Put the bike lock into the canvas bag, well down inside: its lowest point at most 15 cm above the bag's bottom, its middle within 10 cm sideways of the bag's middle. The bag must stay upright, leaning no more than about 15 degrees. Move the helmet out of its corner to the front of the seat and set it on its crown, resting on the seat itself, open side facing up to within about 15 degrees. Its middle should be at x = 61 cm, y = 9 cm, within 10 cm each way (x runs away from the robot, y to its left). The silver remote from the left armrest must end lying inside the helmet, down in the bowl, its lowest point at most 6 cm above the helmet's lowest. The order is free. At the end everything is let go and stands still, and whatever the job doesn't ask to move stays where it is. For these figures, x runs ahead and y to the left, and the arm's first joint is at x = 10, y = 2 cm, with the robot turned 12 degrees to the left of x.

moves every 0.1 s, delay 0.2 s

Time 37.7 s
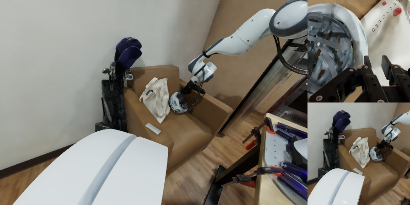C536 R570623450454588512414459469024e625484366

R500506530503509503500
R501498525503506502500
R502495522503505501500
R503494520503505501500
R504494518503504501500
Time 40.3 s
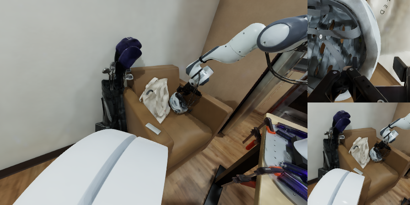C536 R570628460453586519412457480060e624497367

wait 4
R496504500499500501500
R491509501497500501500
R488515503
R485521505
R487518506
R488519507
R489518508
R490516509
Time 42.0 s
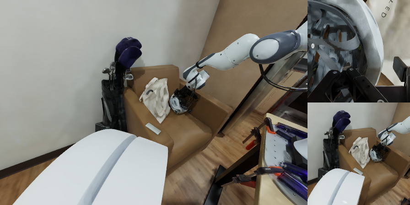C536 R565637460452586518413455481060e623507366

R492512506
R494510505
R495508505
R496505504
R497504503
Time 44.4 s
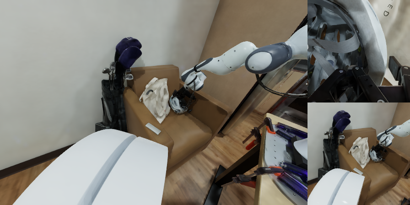C536 R562641462453586517412456481042e623516365

R501499499500500500470
R501499499500500500470
R501499499500500500470
hold
hold
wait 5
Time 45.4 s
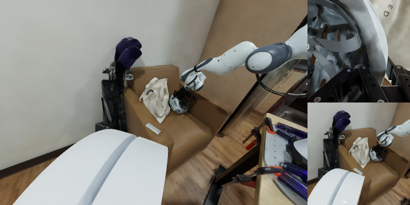C536 R562641462453586517412456481030e623515365

hold
R502487495500501500490
R504475490500502499490
R505463481498504496490
R505453473497506494490
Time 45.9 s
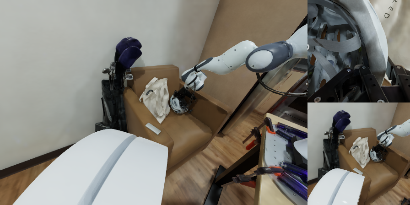C536 R563641461453587516412456481030e622513365

R503458463495511490490
R501468454493515486490
R501480448492518482490
R501488447492519480490
R501495450493519479490
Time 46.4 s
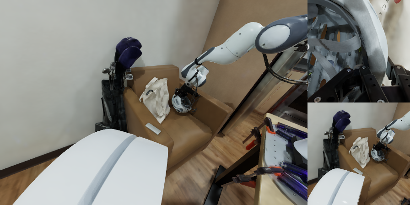C536 R563630451462591515408463491030e616495362

R500498453493519480490
R501498469495514485490
R499502472495513487490
R498506472495513487490
R497507477495512488490
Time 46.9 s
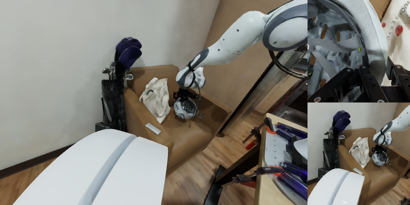C536 R562630431486598511402485514030e601488346

R493514476496511487490
R490521474496511487490
R489526473497511486490
R486530474497511486490
R484530478498510487490
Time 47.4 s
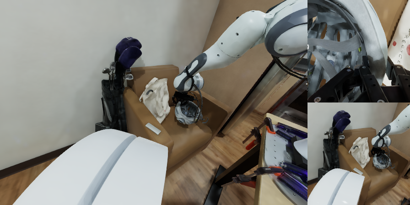C536 R563634418500600502404499529030e594490337

R484529483498508488490
R486521493500505491490
R487520498500504493490
R488518501501503494490
R489517501500502494490
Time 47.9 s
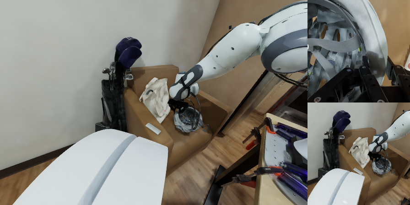C536 R561643406512599496409513539030e591498331

R489517502501501495490
R489516504501500496490
R490515505502500496490
R490514506501499496490
R490513506501499497490
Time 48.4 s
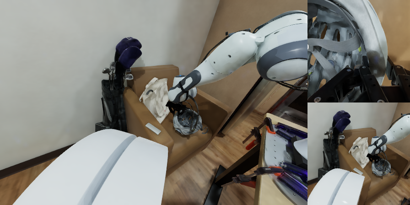C536 R560648405515599495411516542030e590503331

R490513507501499497490
R490511507
R491509507e505515507
R491507507e505513507
R490505506
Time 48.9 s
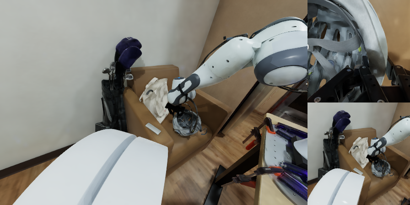C536 R560651405516599495411517542030e591506331

R489505505
R489504504
R488504503
R487502503
R487500503
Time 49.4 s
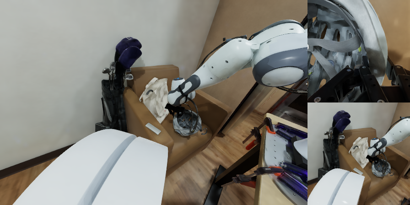C536 R561652405518598495411519542030e591508332

R489499503
R494499502
R498499501
hold
hold
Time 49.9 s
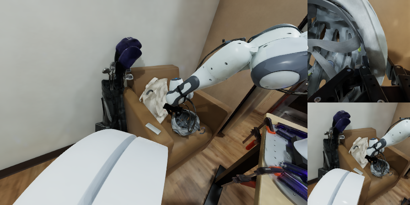C536 R558653406518598496411518542029e592510333

hold
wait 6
R502499500500500500525
R502499500500500500525
R502499500500500500525
R501500499500500500517
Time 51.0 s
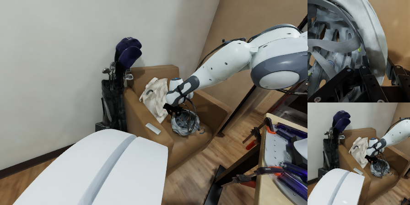C536 R558653406518598496411518542033e592510333

R501500497500500500508
R500500497
R500500497
R499500498
R499500498
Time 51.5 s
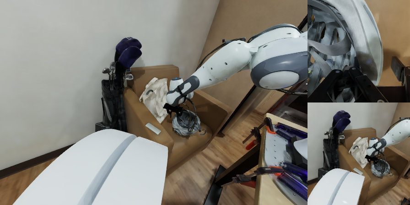C536 R558653406518598496411518542054e592510333

R498499498
R498499498
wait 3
R497484502
R495470502
R491453502
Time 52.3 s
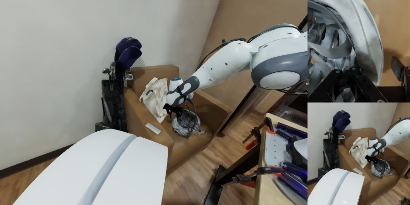C536 R558653406518598496411518542054e592509332

R490441500500498501500
R487439488501491501500
R486442477502485502500
R485452468504480502500
R487462464507477503500
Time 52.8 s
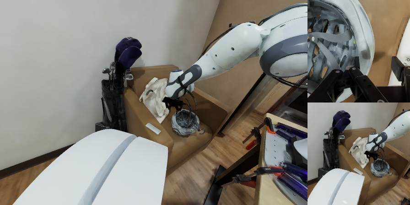C536 R552637407515599499409515539054e590498329

R489469464508475503500
R489472464508474503500
R488472465507473504500
R486470467507473504500e508459481
R485469469507473504500
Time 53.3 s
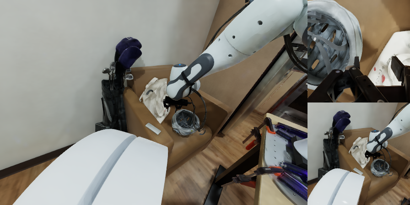C536 R544625394509599510401508513054e587482316

R484468469507473505500
R483467469507473505500
R482468469507473505500
R482468469507474505500
R481468469507474505500
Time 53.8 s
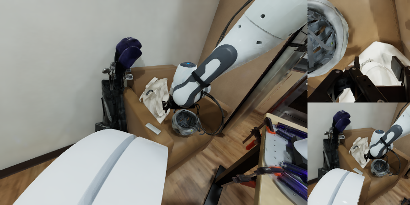C536 R537616381497598521402502480054e589470309

R480470469507474505500
R479472468508473505500
R475479463508473505500
R471486459508473505500
R468497454507475505500
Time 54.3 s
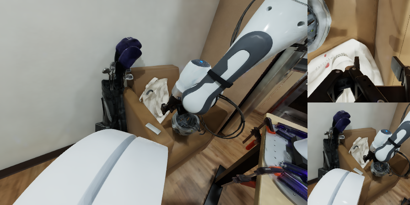C536 R529606368483595526414498450054e593461305

R465506453507477504500
R467513458506481504500
R468518465506485503500
R473520476506489503500
R474520485505491503500
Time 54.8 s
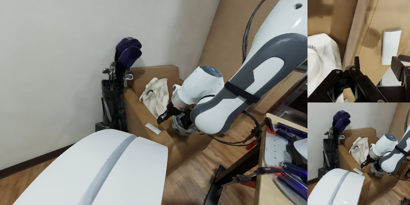C536 R519605348470592526432498427054e593460300

R477516496504494502500
R481512504503496502500
R483508509503497502500
R485506511502498502500
R486505510
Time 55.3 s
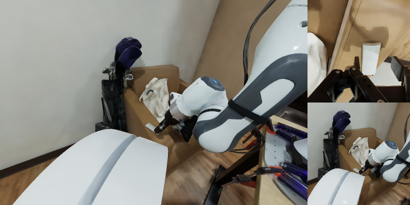C536 R516609339467591526438500422054e591465296

R486505510
R488505510
R492505508
R495503505
R498501501
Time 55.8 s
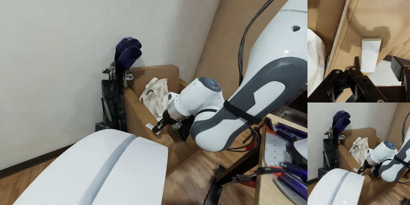C536 R513610341466590526439500421054e590466297

hold
R500498498
R501498498
R502498498
R502498498
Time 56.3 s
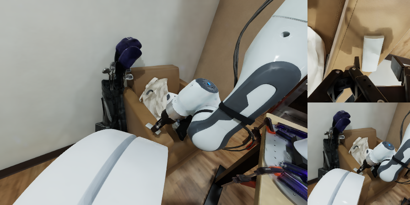C536 R511611343465590527439500421054e589468297

R502498498
R502498498
R502498498
R502498498
R504503497
R506506497
R508508497
R507508499
R505510501
R504511502
R503512503
R502513503
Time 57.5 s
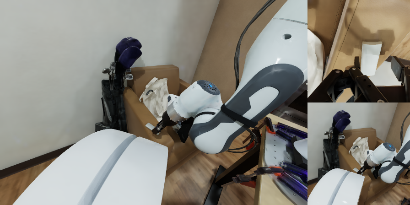C536 R513613341465590526439500420054e589468297

R501513503
R500511504
R498509504
R497508504
R497507504
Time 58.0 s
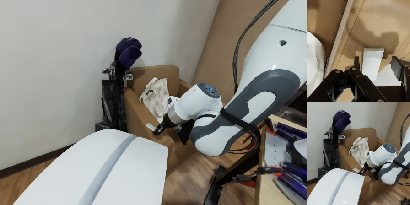C536 R514615341466590527440501420054e589470297

R496506504
R496506504
R497506504
R497505503
R498503501
hold
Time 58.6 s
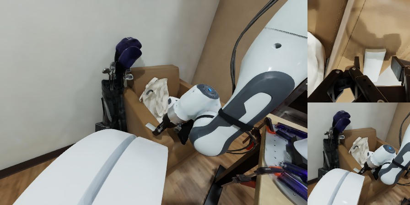C536 R514616341465590527439500421054e588471298

hold
hold
hold
hold
hold
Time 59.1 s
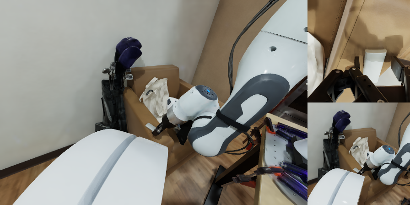C536 R513617342465590527439500421054e588472299

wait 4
R501499500500500499460
R501499500500500499460
R501499500500500499460
R501499500500500499460
R501499500500500499468
R501499500500500499468
